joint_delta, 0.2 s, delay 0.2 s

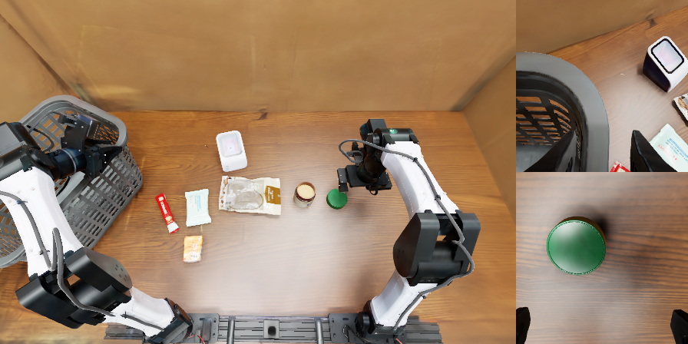R joints -1 111 95 -76 -1 -4, 368 -253 120, -1 0 -100, 2 -100 0, 92. L joints 39 103 105 -62 50 53, 404 412 293, 72 -39 -57, -47 -88 1, 33. Camera 31 38 858, 47 1 -88, 0 -100 -1

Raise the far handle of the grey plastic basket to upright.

R500500500500500500499 L500510503503492494501
